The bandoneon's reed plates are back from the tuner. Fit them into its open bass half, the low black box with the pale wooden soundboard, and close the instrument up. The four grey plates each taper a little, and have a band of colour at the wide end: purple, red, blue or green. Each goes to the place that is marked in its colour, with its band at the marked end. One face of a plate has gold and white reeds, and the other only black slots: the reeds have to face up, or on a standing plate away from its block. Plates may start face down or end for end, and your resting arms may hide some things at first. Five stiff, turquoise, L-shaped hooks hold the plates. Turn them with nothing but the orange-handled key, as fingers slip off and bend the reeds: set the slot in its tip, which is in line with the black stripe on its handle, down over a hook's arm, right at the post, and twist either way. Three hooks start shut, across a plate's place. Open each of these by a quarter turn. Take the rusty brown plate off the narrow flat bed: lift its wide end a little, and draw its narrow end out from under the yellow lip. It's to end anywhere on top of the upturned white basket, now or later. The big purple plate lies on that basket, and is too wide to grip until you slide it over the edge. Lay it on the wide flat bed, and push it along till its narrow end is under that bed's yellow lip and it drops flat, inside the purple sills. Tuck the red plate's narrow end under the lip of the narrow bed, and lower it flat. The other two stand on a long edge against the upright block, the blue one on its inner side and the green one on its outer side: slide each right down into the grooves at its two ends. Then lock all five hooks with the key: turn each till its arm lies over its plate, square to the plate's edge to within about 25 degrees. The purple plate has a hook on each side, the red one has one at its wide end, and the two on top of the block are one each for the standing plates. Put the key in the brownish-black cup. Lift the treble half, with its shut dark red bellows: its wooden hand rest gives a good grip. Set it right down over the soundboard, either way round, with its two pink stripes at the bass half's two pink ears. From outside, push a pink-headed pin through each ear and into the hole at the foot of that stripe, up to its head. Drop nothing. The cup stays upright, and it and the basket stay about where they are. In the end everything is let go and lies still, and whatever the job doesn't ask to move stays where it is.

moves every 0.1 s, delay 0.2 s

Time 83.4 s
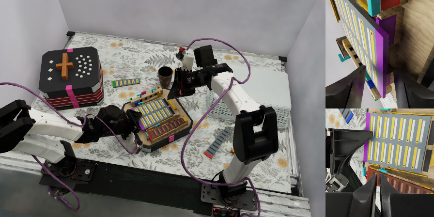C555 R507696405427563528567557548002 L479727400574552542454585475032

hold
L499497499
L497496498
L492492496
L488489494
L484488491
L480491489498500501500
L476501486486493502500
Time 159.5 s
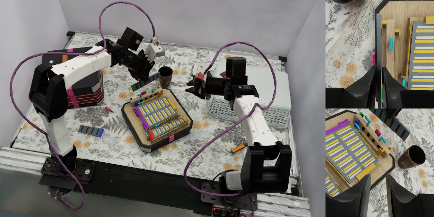C555 R521682405413532538524461589018 L487704432555577533549503413004

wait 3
L500502499
L500504499
L500509499
L501512500
L501513500
L502512502
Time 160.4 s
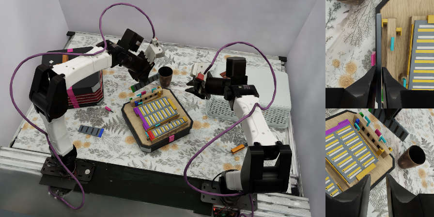C555 R521682405413532538524461589018 L486707432554578532549502413005

L502511503500500500496
L503510503
L503510503499500501496
L502510502499500502496
L501509502498500502496
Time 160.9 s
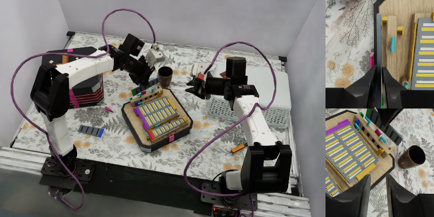C555 R521682405413532538524461589018 L487713432553579531549502413005

L501507502
L503502500
L504499498500501500496
L505498496
L505498494
